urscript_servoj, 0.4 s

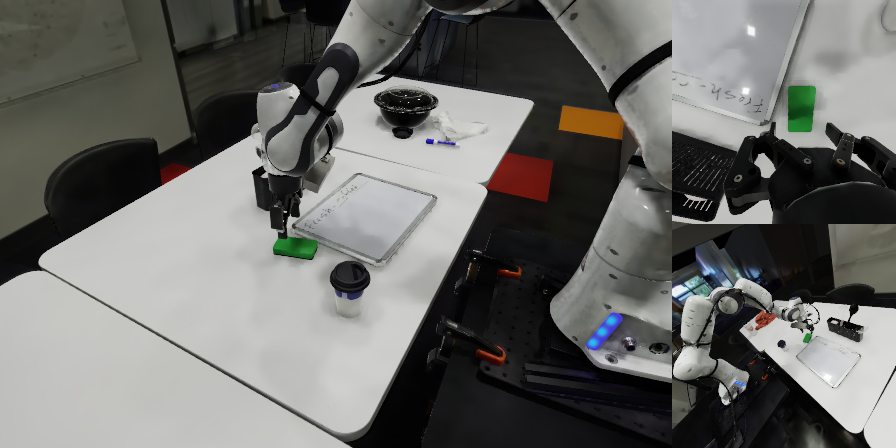R joints -15 52 5 -98 -11 149 -15, 646 -104 65, 0 0 -100, -20 98 0, 87. Camera 182 573 663, 36 -73 -59, -90 -44 -1
servoj([-0.2579, 0.9081, 0.0926, -1.7062, -0.1854, 2.5964, -0.2624])
rq_move(1)

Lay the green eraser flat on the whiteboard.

servoj([-0.2557, 0.9361, 0.0916, -1.7037, -0.1874, 2.6164, -0.2607])
rq_move(41)
